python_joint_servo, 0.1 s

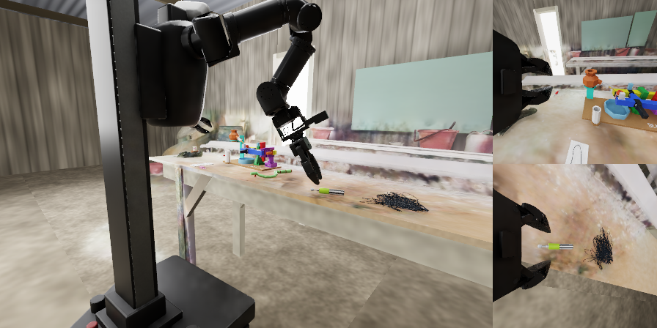R joints 57 -135 3 -138 143 -63 4, 238 -504 43, 15 -48 -86, -96 -29 0, 74. L joints 108 97 72 -151 3 67 17, 450 284 194, 89 -5 -45, -45 3 -89, 28. Camera -577 -840 258, 76 62 -18, 63 -77 0
right.servo_j([0.997, -2.350, 0.050, -2.411, 2.503, -1.094, 0.068])
right.gripper.move(0.074)
left.servo_j([1.887, 1.699, 1.257, -2.635, 0.049, 1.170, 0.292])
left.gripper.move(0.028)

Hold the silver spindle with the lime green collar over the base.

right.servo_j([1.019, -2.348, 0.044, -2.388, 2.511, -1.085, 0.069])
right.gripper.move(0.041)
left.gripper.move(0.029)
